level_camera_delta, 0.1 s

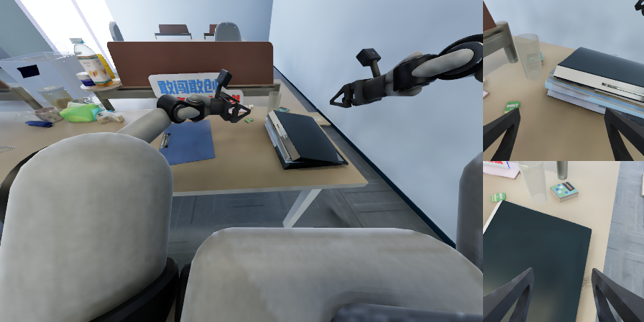R 344 192 482, -27 61 74, 94 0 34, 54. L 3 232 514, 84 24 48, 50 0 -87, 83. Base. Camera 383, 0 72 69, 100 0 0

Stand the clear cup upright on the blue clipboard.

R500500500500500500501 L500500500500500500501 B509496502
